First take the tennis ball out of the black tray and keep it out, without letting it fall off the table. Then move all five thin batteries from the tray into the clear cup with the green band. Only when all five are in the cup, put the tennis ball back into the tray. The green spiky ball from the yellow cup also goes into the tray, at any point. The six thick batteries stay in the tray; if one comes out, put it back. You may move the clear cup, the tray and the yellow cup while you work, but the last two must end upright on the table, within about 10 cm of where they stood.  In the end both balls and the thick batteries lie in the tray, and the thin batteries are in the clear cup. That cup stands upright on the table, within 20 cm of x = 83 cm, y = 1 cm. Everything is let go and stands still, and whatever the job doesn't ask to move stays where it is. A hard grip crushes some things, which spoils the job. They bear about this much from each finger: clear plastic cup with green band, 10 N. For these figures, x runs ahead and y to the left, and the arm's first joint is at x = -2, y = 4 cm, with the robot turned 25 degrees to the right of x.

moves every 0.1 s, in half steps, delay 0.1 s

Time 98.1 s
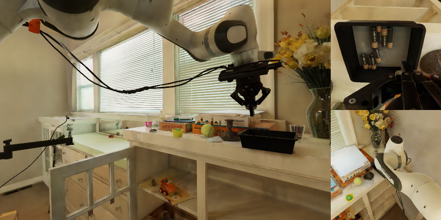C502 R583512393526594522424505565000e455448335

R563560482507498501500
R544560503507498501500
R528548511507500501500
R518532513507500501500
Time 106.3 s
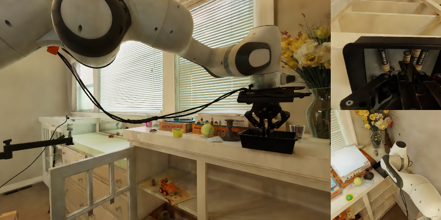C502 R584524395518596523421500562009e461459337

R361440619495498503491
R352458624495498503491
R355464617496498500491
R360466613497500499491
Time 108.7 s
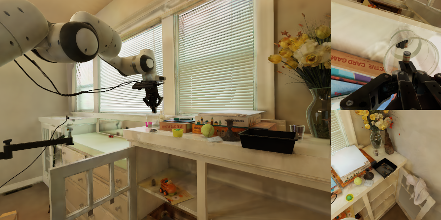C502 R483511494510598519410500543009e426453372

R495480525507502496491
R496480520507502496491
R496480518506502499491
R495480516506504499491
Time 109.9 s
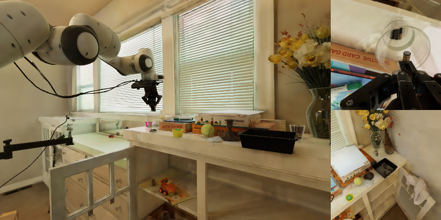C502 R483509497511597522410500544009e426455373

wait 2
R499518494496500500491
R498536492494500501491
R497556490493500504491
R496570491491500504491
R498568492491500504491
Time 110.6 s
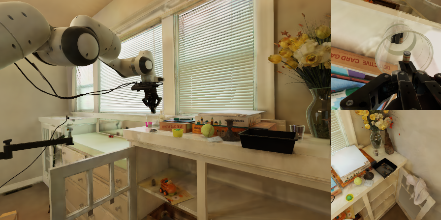C502 R482516495509598519410500543009e426456374

R499562494493502504491
R502548495495502503491
R503534496
R504520498
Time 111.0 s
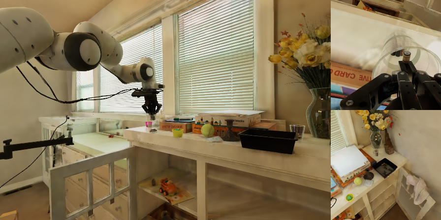C502 R482524495507598516410500544009e427458375

R504508498
R505504497
R505502497
R504502496497500499514
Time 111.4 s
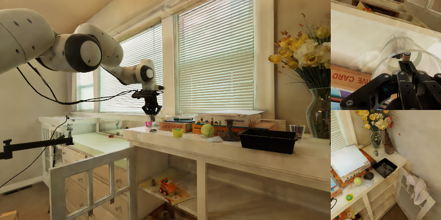C502 R482524495507598516410499544009e427459375

R504502496497500499506
R503502496497500499506
hold
hold
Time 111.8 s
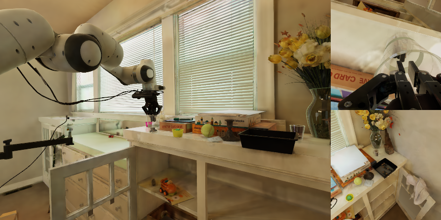C502 R482525495508598516410500544015e427459375

hold
hold
hold
hold
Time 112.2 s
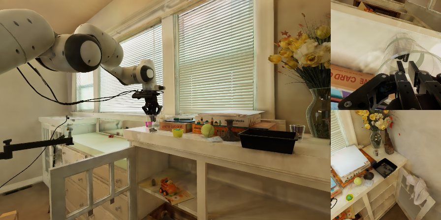C502 R482525494508599515410500544015e427459375

hold
hold
hold
hold
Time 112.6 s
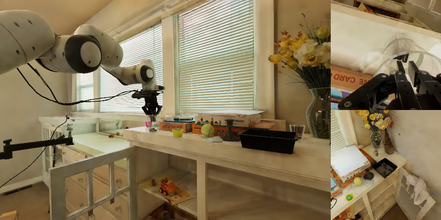C502 R482525495508599515410500544015e427460376

R502478504504500498500
R502456504505500497500
R504420507511500495500
R504390507513500494500
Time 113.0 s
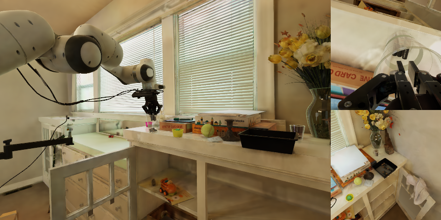C502 R483521496509598517410500544015e427459375

R520384486514502493500
R538390463513504494500
R569432423508508498500
R595472390503512501500
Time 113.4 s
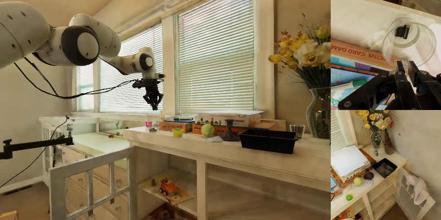C502 R488504494514596523412501547015e427453371

R610502371502514504500
R610514362502514504500
R601516362502512504500
R595512363502510504500
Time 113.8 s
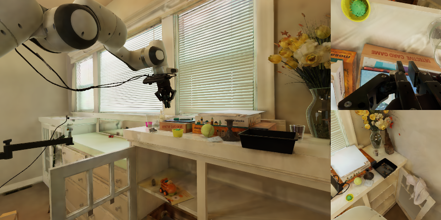C502 R509505476517596520417503555015e432445363

R589510366503510501500
R587510367502508499500
R586514368501506497500
R586516368501506493500
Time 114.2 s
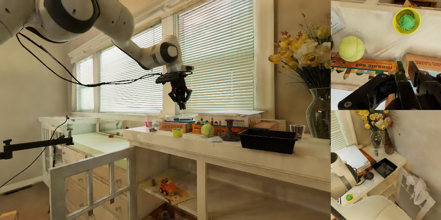C502 R528506456520597517421506561015e435441355

R586520368499504489515
R585522366497502486515
R584524364495500480513
R584526364493498477500
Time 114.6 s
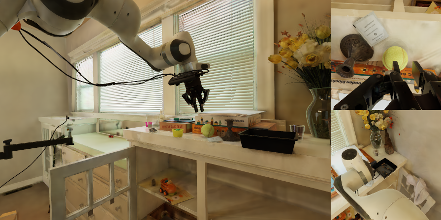C502 R545510437528595513424513564030e438438349

R576526370492496475500
R570526376491494473500
R554524390490494476500
R543522402491492478500
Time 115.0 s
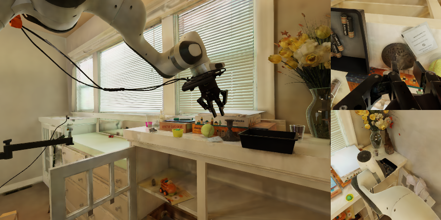C502 R561514418541591507428527563030e439436345

R526516422494492483500
R516512438496492484500
R505506453499492489500
R497504463500494491500
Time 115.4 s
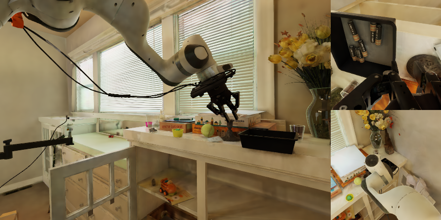C502 R568517409548587504429536561030e440436343

R489500474500494496500
R484498481
R480496488
R479496490
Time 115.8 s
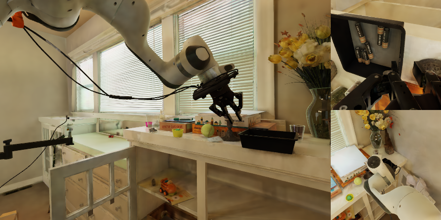C502 R569517407550587503430538560030e440435342

R479496490
R479498490
R480502488
R480510488
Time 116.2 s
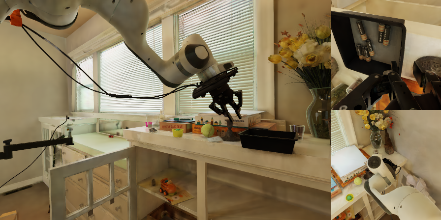C502 R568515407551586505430538560030e439434341

R487516491
R491516496
R496512502
R500506504
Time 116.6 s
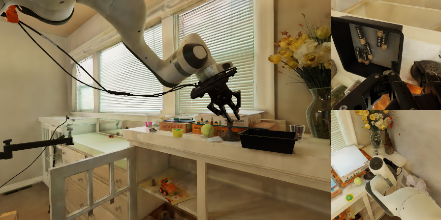C502 R566517405550587505429538559030e438432340

R504500503
R505498502
R505498502
R505498502
R505498502
R506498504
R504498504
R504500503
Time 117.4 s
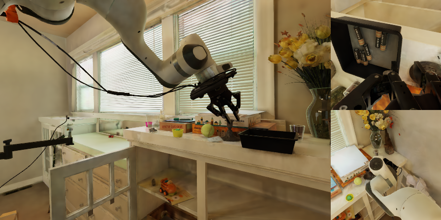C502 R566517406550586506429538559030e438432340

R504502503
R503502501
R503502501
R503504501
R503504501
R521502498504500498470
R540498495508498498470
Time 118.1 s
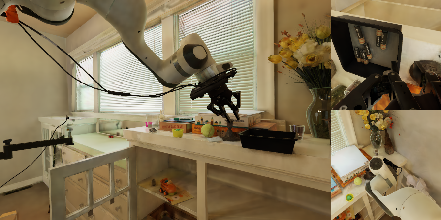C502 R567516406550586506429538559028e439433340

R576492491515494495472
R603490491521492494482
R632488487527490491491
R653486488530488489500
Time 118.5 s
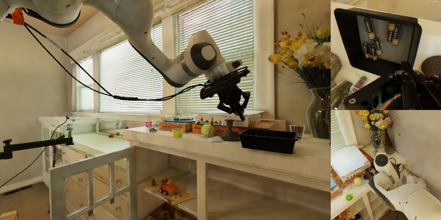C502 R579514402552584513428535560000e445438338

R657492495532488488500
R653496502532488488500
R633516511528490488500
R613530520524492490500
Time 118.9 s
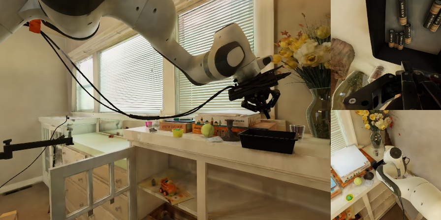C502 R600514398555579527426531560000e457451334

R583542528517494494500
R559544533513496496500
R537536533508496498500
R520526530506496499500
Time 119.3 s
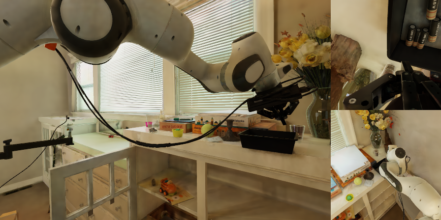C502 R611521399557575532427530561000e464466334

R509512527
R501502524
R496496522
R493496521
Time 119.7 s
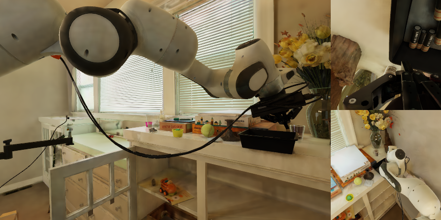C502 R613522399558574533427530561000e466471335

R491498522
R490500521
R491502518
R495502512
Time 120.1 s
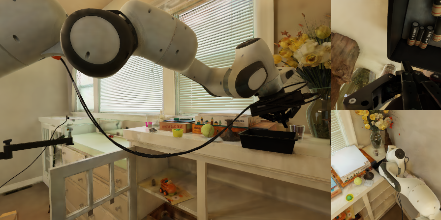C502 R612522401557575534426529561000e466471335

hold
R503502496
R504500494
R502500495
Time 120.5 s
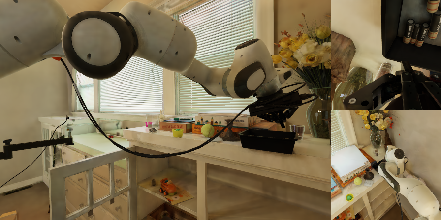C502 R611522402557575535425528560000e466471336

hold
hold
hold
hold
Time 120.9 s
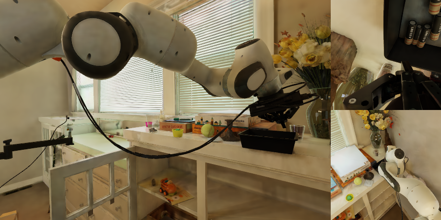C502 R611522402557575534425529560000e466472336

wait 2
R497516499499498503500
R496532500
R494548501498494505500
R494556501498494505500
R494556501498494505500
R494550501498496505500
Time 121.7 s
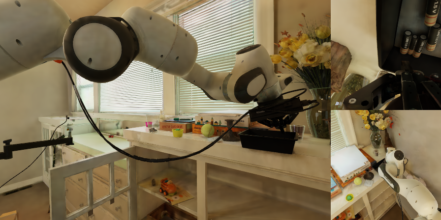C502 R610531402554577534423528558000e466474336

R496538500
R498530501
R498520501
R499514503
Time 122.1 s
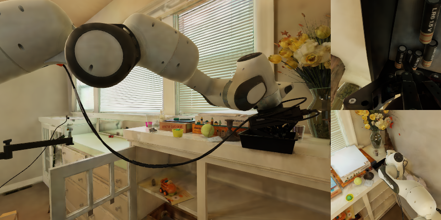C502 R609536401552579533423527557000e467476336

R501508502
R501504502
R501504502
R501504502
R501504502
R501504502
R501504502503498501520
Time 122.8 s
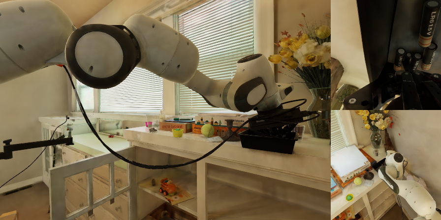C502 R609536401552579533423527557000e467476336

R501504502503498501520
R501504502503500501517
R501506502501500502508
R501504502
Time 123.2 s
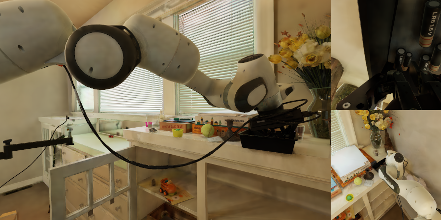C502 R609536401552578534422526557020e467476336

hold
hold
hold
R497504499
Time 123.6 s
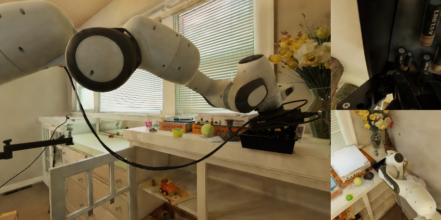C502 R610536402552578535422526557020e467477336

R497504499
R497502499
R495508498
R495512498
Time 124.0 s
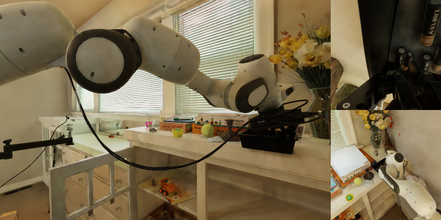C502 R610536402552578535422526557020e467478336

R495516498
R495520498
R495520498
R495518498
R495518498
R495520498
R495518498498500501480
R495518498498500501480
R493520499498500501483
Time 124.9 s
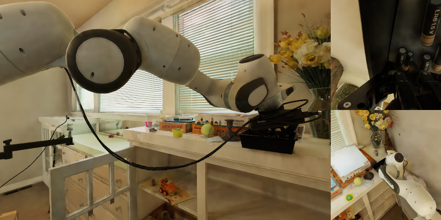C502 R610536402552578535422526557008e467478336

R492522497497500504492
R492522497
R492522497
R492522497
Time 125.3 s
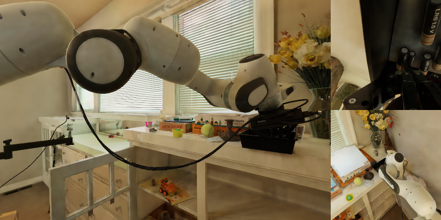C502 R610536402552578535422526557000e467477336

R492522497
R492522497
R492522497
R492522497
R492522497
R492522497
R492522497
R492522497
R492522497
R492522497
R492522497
R492522497
R488504495
R485488492499500503500
R483478493504502504500
R484470495513502507500
R488464495517504507500
R493458495519504506500
R496456497518504504500
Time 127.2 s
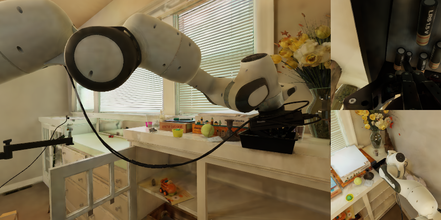C502 R609535402549577540422518560000e467476334

R498454501517502503500
R496456502514502502500
R496458502512502501500
R497462499507502501500
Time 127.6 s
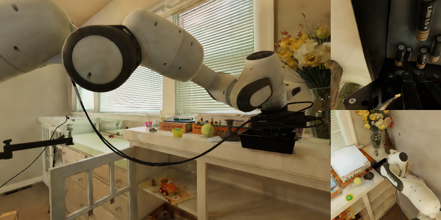C502 R609534402548576544423513562000e468476333

R497466499
R496468497
R496468497
R496468497
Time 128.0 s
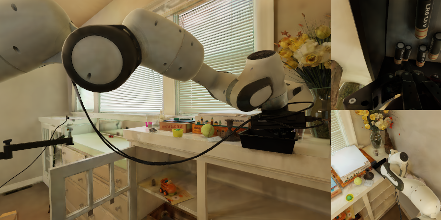C502 R609533402548575545423512563000e468476333

R496472497
R496480496
R496492496
R496500497
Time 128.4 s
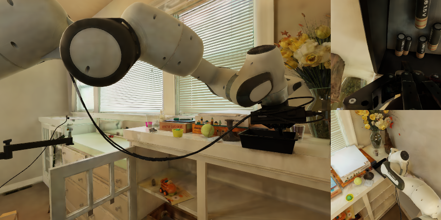C502 R609529402549575545423512563000e467473332

R497504499
R501504502
hold
R505500502
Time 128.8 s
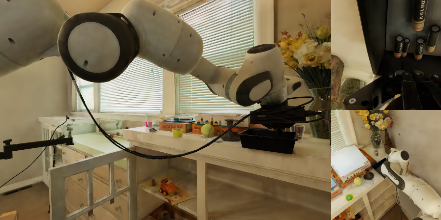C502 R608530402548575545423512563000e467472332

R505498502
R505498502
R505498502
R505498502
R505500502
R503500501
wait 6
R500516504502496499500
R498530510502494499500
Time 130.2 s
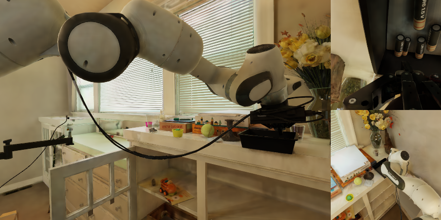C502 R609529402548575545423512563000e467473332

R496538509
R496540502501496502500
R499530498
R500520496
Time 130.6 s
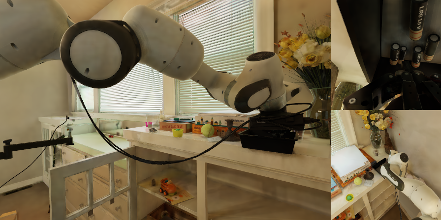C502 R607536403547575546422511561000e468475332

R501508497
hold
hold
hold
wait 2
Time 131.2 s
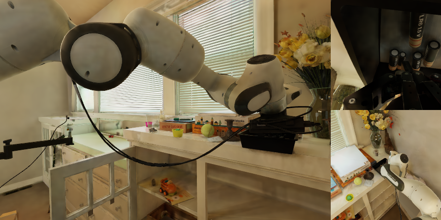C502 R607536403547575547421511561000e468475332

R501502497500500500526
R501502497498500501526
R501502497498500501523
R499502498498500501514
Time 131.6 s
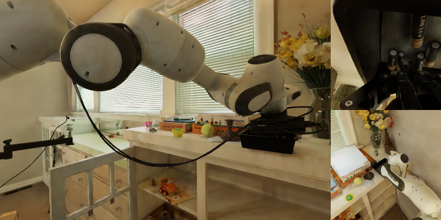C502 R608536403547575547421511561023e468475332

R500500500498500501505
hold
hold
hold
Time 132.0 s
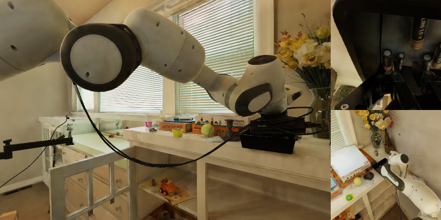C502 R608536403547575547421511561025e468476332

hold
hold
hold
hold
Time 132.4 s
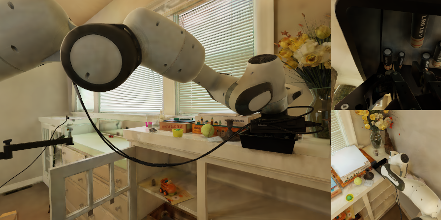C502 R608536403546575547421511561025e468476332

R499508498
R498514496
R498518496499500503500
R498518496
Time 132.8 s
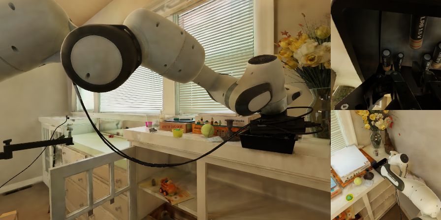C502 R607537403546576547421511560025e468476332

R498512496
R499506498
R499508498
R499506498
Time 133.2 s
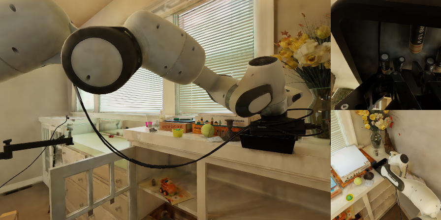C502 R607538403546576547421511560025e468477332

R499506498
R499506498
R499506498
R499506498
R499506498
R499506498
R499506498
R499506498
R499506498
R499506498
R499506498500500500475
R499506498500500500475
R499506498500500500477
R498506496500500500487
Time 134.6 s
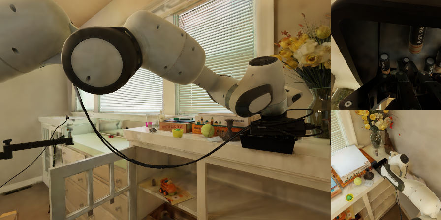C502 R607538403546576547421510560009e468477332

R498506496500500500491
R498506496500500500491
R498506496500500500491
R498506496
R498506496
R498506496
R498506496
R498506496
R499506498
R499506498
R498506496
R498506496
R499506498
R499506498
R499506498
R492484493
R487464488
R473428482
R461392475498500501491
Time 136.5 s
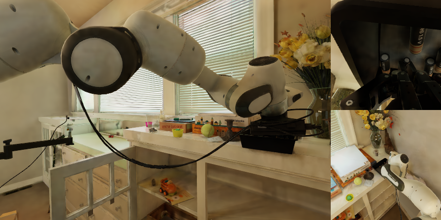C502 R607538402545576546421510560009e467474332

R426368495492502511491
R392360516487502518491
R354382544478504531491
R335404558470506538491
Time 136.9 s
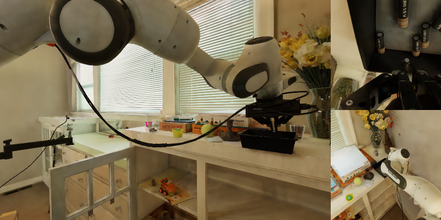C502 R595520406537583542419507558009e462460333

R327426566467508537491
R332438571468508534491
R343448574471506528491
R351452577475506522491
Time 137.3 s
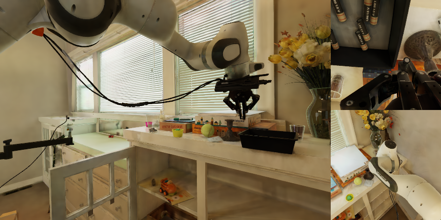C502 R573514419522593530418501557009e455451339

R359456584481506516491
R364456591486504512491
R367460596490502507491
R370462599492502502491
